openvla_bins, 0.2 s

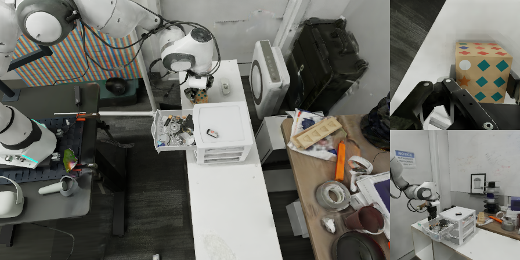R 17 -147 1105, -1 46 89, 79 -54 29, 59. Camera 1263, 0 -45 -89

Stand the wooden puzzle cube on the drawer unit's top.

128 128 128 128 128 128 55
